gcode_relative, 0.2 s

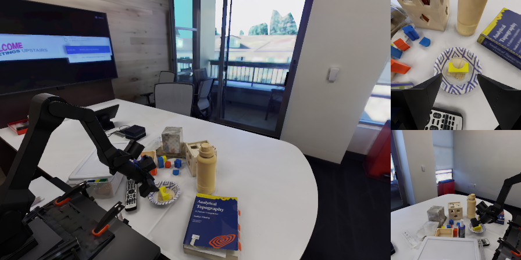R 415 -81 99, 51 -34 -79, -55 -83 0, 69. Camera -11 -532 648, 79 44 -43, 49 -87 -1

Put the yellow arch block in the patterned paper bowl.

M2
